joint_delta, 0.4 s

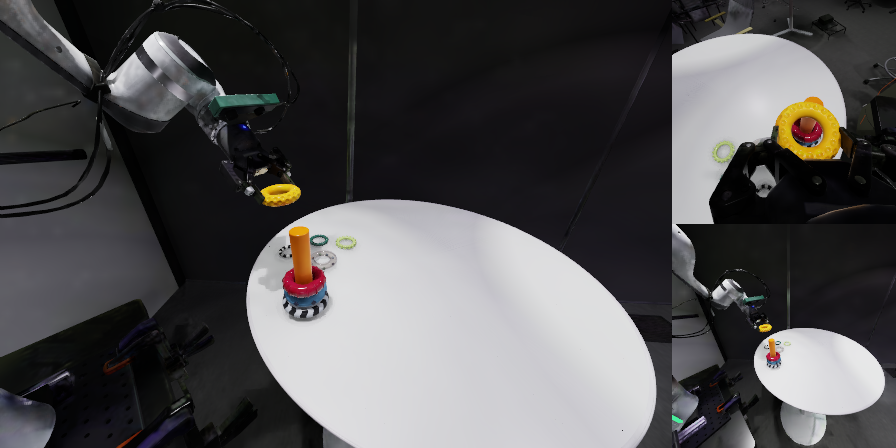R joints 6 -1 15 -132 -50 112 -49, 493 10 243, 15 -71 -68, -98 -18 -4, 79. Camera 255 -416 428, 60 64 -48, 72 -69 -2

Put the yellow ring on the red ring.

R447478450438464586460485
